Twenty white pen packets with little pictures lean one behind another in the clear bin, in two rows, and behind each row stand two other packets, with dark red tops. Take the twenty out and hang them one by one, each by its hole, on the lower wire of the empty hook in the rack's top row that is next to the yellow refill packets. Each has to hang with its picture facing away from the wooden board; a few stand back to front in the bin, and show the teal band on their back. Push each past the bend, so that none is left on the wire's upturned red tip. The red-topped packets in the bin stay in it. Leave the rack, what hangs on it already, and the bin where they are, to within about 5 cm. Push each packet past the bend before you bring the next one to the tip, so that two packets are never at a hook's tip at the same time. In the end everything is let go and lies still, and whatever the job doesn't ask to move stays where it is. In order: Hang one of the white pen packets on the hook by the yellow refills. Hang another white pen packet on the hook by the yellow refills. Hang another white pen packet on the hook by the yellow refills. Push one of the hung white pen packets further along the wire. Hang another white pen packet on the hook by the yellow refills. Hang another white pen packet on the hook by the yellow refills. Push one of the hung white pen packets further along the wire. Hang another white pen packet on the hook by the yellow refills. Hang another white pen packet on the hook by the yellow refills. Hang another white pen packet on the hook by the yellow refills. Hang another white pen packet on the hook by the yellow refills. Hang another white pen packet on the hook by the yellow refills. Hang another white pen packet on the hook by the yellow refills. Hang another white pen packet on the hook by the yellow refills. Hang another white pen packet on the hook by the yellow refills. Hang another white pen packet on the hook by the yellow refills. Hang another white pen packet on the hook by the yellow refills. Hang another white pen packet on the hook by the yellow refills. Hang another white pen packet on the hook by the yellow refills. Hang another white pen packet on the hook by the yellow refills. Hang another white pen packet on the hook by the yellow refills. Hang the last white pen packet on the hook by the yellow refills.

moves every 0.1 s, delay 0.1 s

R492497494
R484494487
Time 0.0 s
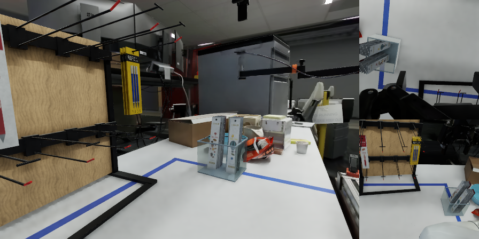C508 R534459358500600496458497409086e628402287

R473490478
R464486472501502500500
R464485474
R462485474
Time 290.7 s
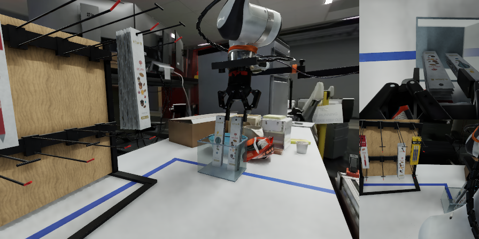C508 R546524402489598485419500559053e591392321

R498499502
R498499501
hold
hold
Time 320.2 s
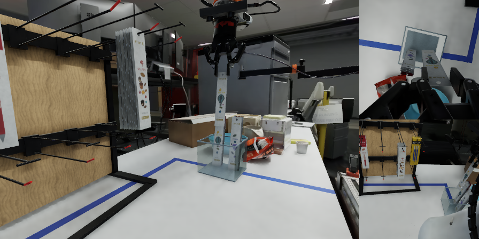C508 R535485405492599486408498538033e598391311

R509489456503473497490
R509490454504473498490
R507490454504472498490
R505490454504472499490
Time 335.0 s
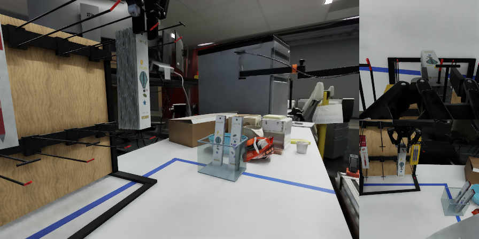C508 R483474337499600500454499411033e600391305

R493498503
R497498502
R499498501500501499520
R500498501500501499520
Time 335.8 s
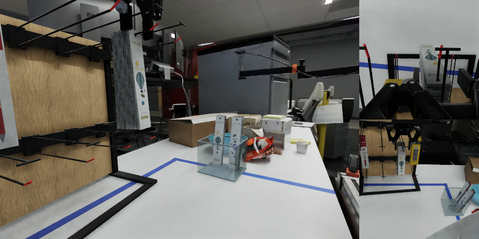C508 R481474338499600500454499411053e597391306

R512500494
R522499489
R534498482
R544497477
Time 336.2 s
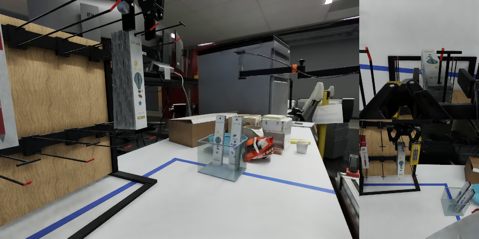C508 R483474337501600499454500411053e599391305

R546497475
R551499475500505501500
R554501476500509501500
R551504479499511501500
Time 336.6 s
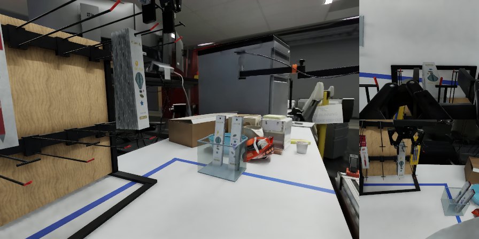C508 R495472333503600501452502412053e609393302

R552507486498515501500
R553510492498519501500
R545511495497518502500
R543514503497520502500
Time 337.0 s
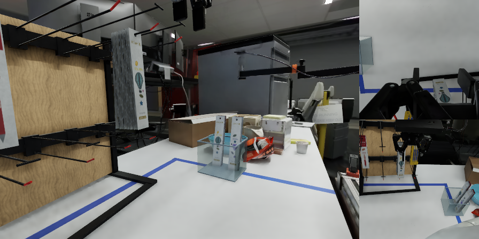C508 R508473332504600501439503421053e619396298

R543516510497521502500
R537515510496519502500
R536516514496519502500
R535518517496521502500
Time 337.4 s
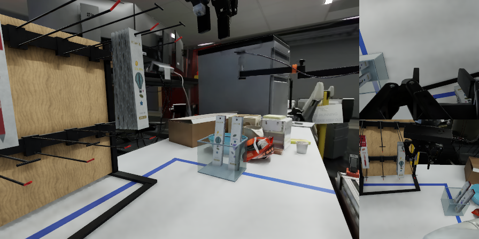C508 R518476337505600499426503433053e625399293

R530516515497518501500
R529517519497519501500
R529518523497521501500
R525517520498518501500
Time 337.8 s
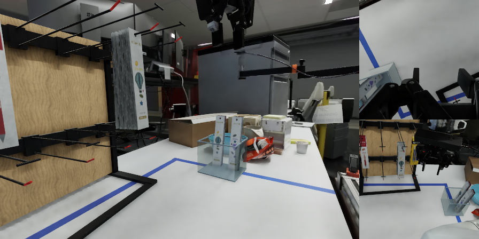C508 R526480344505600495414502448053e627400290

R525518525498519501500
R523519528499521502500
R518517525500518502500
R515519530500519502500
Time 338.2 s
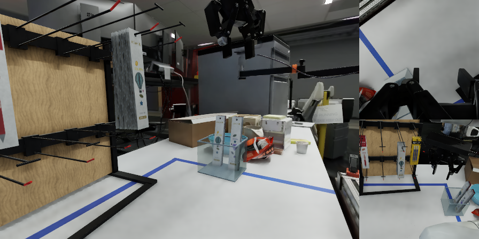C508 R532483352505600492407502463053e625400288

R513521534499520502500
R510520530499518502500
R509521534499519502500
R508522537499521501500
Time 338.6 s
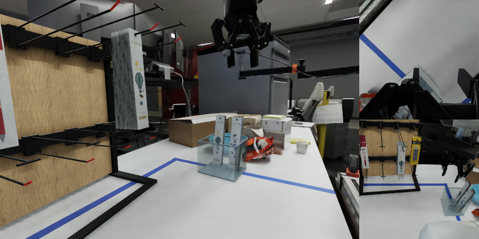C508 R538487362503599489401501483053e621399288

R505518533499518501500
R504518536499519501500
R502517540499520501500
R501515536499518501500
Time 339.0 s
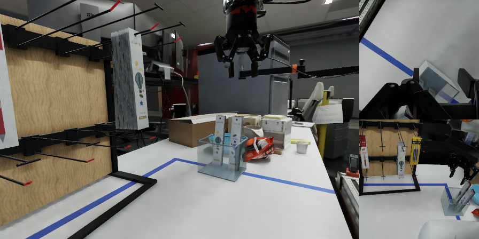C508 R541492372501599487400501502053e616396292

R501516539499519501500
R500517542498521502500
R498515536498519502500
R498518537498520502500
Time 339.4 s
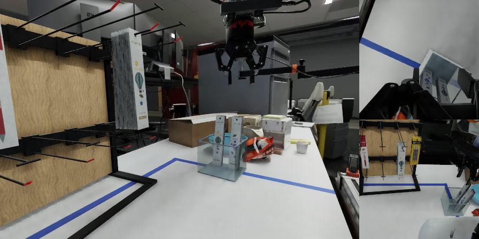C508 R544496384499599486402502519053e609393298

R497522537498522503500
R496520532498519503500
R497526530498520503500
R497529528498520504500
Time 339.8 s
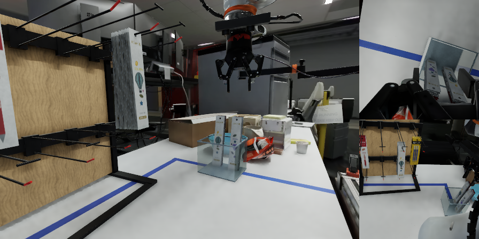C508 R545502393497599485407502536053e602392306

R497529525498519504500
R497528519499516503500
R497525514499513503500
R496522510500511503500
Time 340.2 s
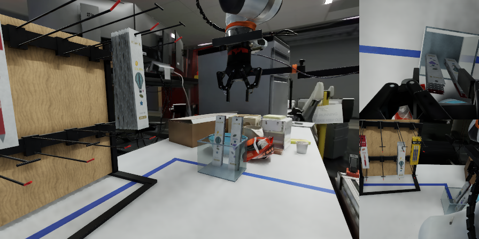C508 R546509399494599484413502549053e598391312

R495518508500509503500
R496514506500508503500
R496512505500507503500
R496511504501507503500
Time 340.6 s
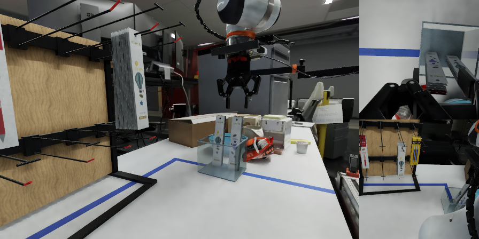C508 R547515401493598484416503554053e595391316

R496511504501506503500
R496511504501506503500
R496509502500506503500
R496507501500505503500
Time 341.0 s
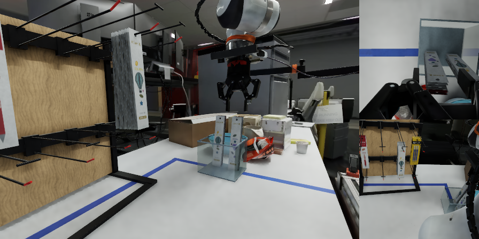C508 R547517402492598484418503557053e593392318

R496504501501504503500
R495502501501504503500
R495501501501503503500
R495501500501503503500
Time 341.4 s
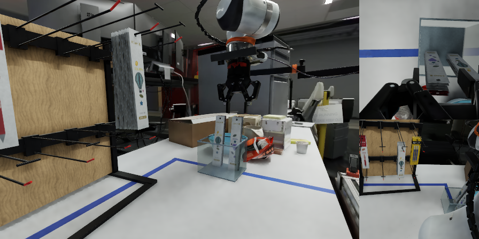C508 R547518402492598484418503557053e593392318

R497501500501503503500
R498502499
R500502497
R500502496
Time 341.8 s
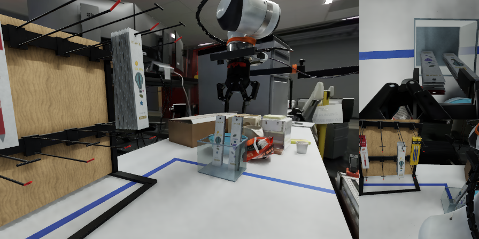C508 R546518403489598485420500560053e593392318

R500501496
R499499497
R499498498
R499497499
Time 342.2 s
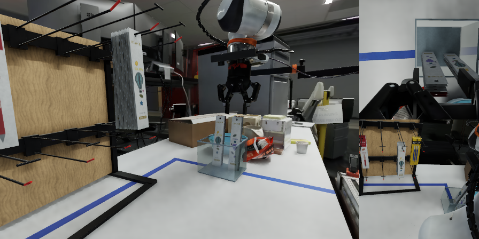C508 R546518403489598485420500560053e593392318

R499497499
R499498499
R500498499
hold
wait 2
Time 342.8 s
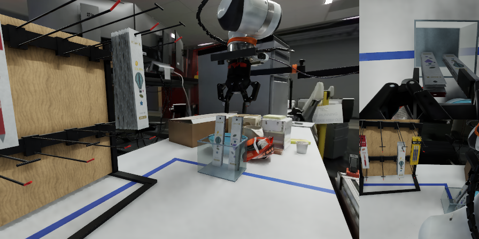C508 R546518403488598485420500560053e593392318

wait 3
R500506500
R500510500
R500513501
R500512502
R501512504
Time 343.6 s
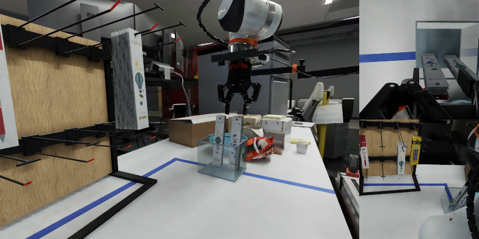C508 R546520402488598485420500560053e593392318

R501512506
R502513508
R502514508
R502513508
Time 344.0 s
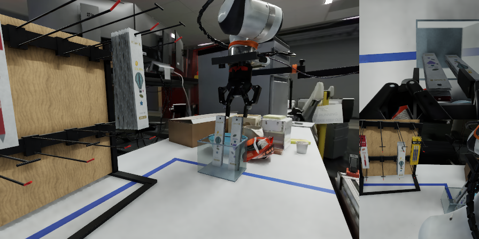C508 R547521402488598485421500561053e593392319

R501511507
R500508506
R499506505
R499505505
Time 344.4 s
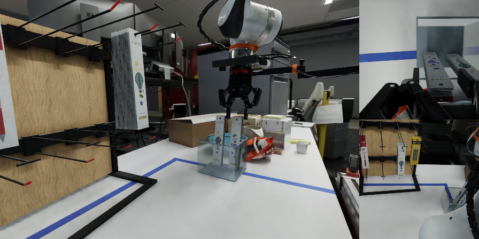C508 R547523402488598485421500561053e592392320

R499505505
R499505505
R500503504
R500501504
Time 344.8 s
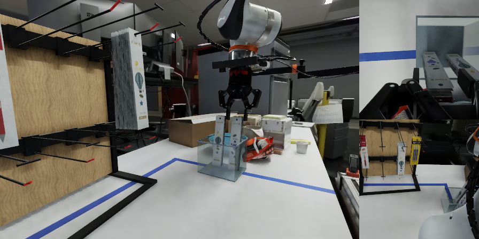C508 R547524403488598485420500560053e591392321

R499499504
R499498503
R500499501
hold
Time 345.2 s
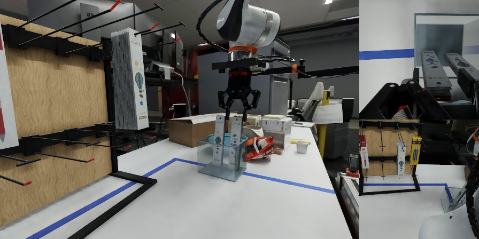C508 R547524404488598485420499560053e590392322

hold
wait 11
R500500499500500500460
R500500500500500500460
R500500500500500500460
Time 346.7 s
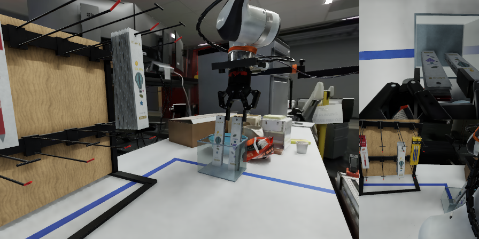C508 R547524404488598485420500560041e590392322

R500500500500500500460
R500500500500500500467
R500500500500500500467
R500500500500500500467
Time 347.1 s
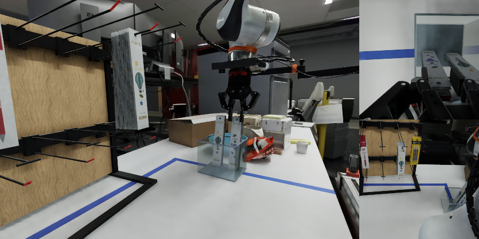C508 R547524404488598485420500560033e590392322

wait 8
R500494500
R500488499
R500474499
R499460499
R500442501
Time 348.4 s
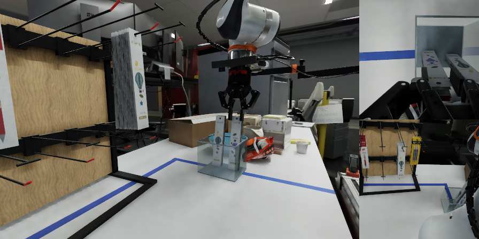C508 R546522403488598484420500559033e591392321

R503430502
R504424501502499498490
R505423498503498498490
R503434492504491497490
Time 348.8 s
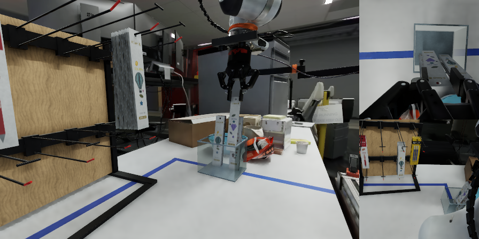C508 R546504404486598483418499558033e597391313

R502446486504484496490
R500459478505479496490
R497468474505475496490
R495475469505474496490
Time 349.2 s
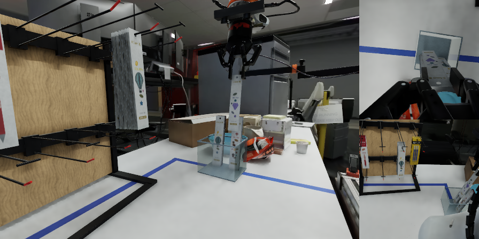C508 R545488399489598483411498545033e603392306

R494480465505473496490
R494484463506473497490
R494487461506473498490
R494489460506473498490
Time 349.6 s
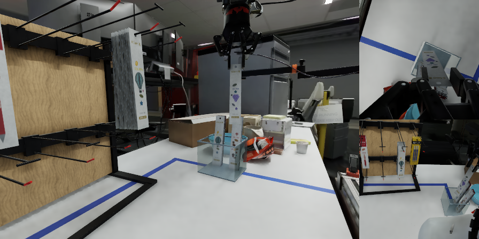C508 R541481387496599484401499516033e608393299

R493489459507473499490
R491490460507473499490
R490491461507473499490
R488492463507473500490
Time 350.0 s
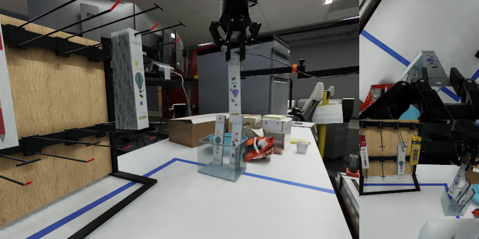C508 R537477375500599486401498489033e614395295

R487492464507473500490
R486493466507473500490
R485493467507473500490
R483494468507472500490
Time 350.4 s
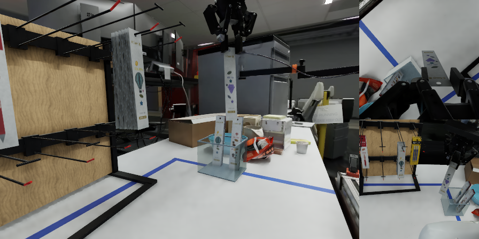C508 R531475365501599489406498466033e619397292

R481494469507472501490
R480495469506473501490
R480495470506473501490
R479495470506473502490
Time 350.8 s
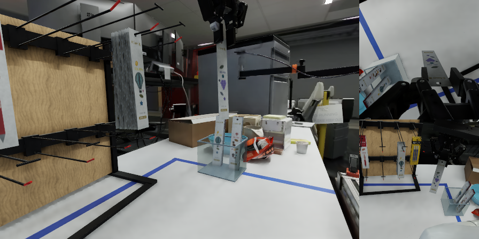C508 R523473353503600493421498438033e623398293

R478495470506473503490
R476495470506473503490
R474495470505473504490
R470496469505479504490
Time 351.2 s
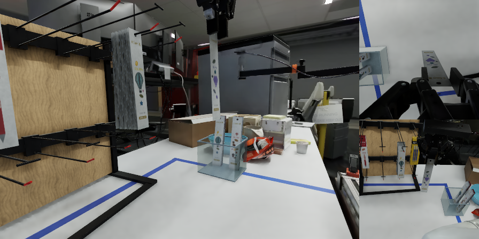C508 R518472343503600496441499419033e624398295

R468496469504485504490
R468496471503490504490
R473497481502494504490
R472498489502497503490
